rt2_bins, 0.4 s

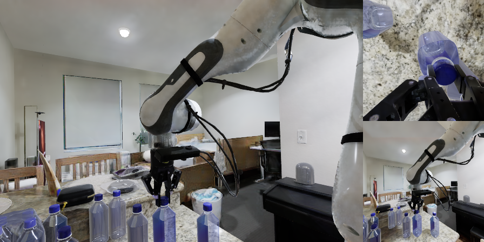R 476 44 204, 0 0 -100, 16 99 0, 30. Camera 27 396 448, 71 -70 1, -70 -71 -2

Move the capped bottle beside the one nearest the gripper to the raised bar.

0 153 97 128 128 128 128 254
